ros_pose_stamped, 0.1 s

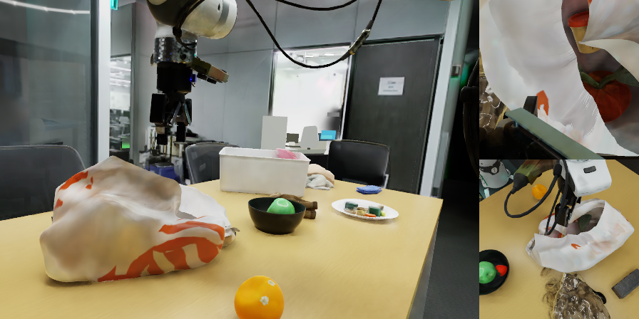R 635 51 246, 0 0 -100, -44 90 0, 88. Camera 95 475 317, 62 -77 -14, -77 -64 7
pose: {position: {x: 0.6349, y: 0.0513, z: 0.2464}, orientation: {x: -0.227, y: 0.974, z: 0.000, w: 0.001}}
gripper: {position: 0.0878}

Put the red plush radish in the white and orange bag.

pose: {position: {x: 0.6364, y: 0.0514, z: 0.2470}, orientation: {x: -0.226, y: 0.974, z: 0.000, w: 0.000}}
gripper: {position: 0.0880}
